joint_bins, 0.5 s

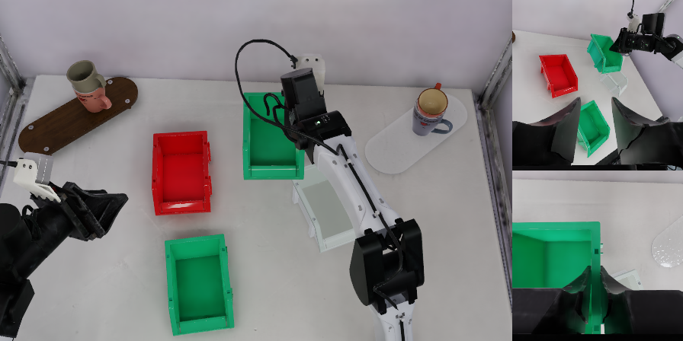R joints 23 123 118 -38 15 14, 538 -119 192, 76 4 -65, 5 -100 -1, 10. L joints -10 45 56 -21 19 -25, 265 197 345, 87 -47 -15, -35 -80 48, 43. Camera -179 -64 1196, 51 2 -86, 5 -100 0

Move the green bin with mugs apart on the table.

99 96 86 138 107 110 0 119 179 145 116 105 137 129
